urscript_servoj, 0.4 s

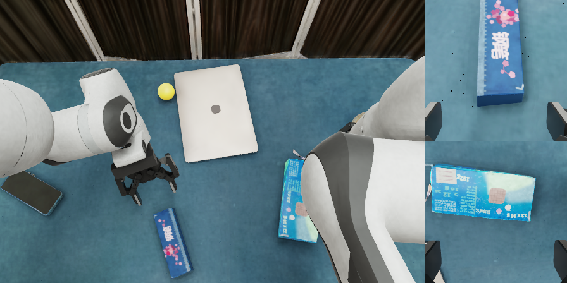R joints 0 -40 1 -153 1 113 45, 331 -245 311, -2 0 -100, -100 0 2, 85. L joints 1 12 -9 -142 -24 120 122, 319 123 83, -54 -31 -79, -42 91 -7, 81. Camera 160 -38 866, 37 4 -93, 9 -100 -1
servoj([-0.0035, -0.6942, 0.0194, -2.6773, 0.0099, 1.9654, 0.7941]) # right
rq_move(0) # right
servoj([0.0095, 0.2063, -0.1595, -2.4823, -0.4263, 2.1014, 2.1227]) # left
rq_move(11) # left

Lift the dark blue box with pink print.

servoj([0.0384, -0.6831, 0.0772, -2.7231, 0.0697, 2.0179, 0.8862]) # right
rq_move(33) # right
servoj([-0.0076, 0.3332, -0.1780, -2.5115, -0.4625, 2.2544, 2.1691]) # left
rq_move(45) # left
